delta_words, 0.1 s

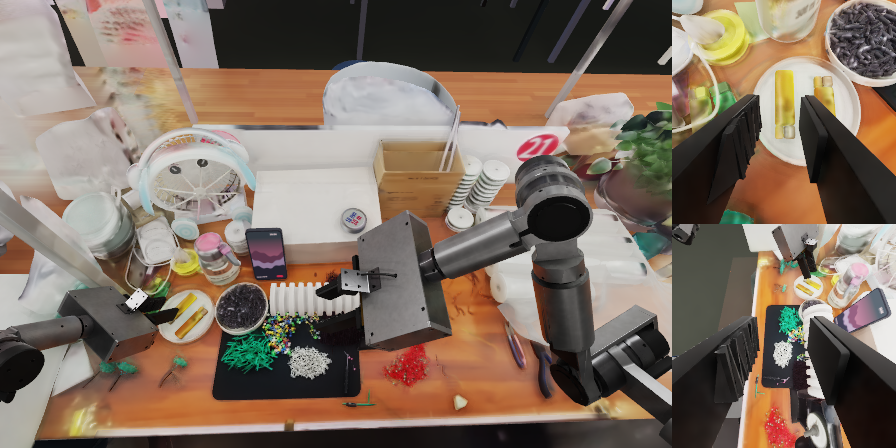R 6 453 163, -67 74 -3, -3 2 100, 38. L -340 698 246, 34 82 47, 81 1 -59, 30. Camera 749, 3 83 56, 100 -3 0

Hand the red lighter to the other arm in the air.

R right 0 open 1 L right 33 up 34 near 11 tipnear 1 cw 8 tipleft 2 open 14
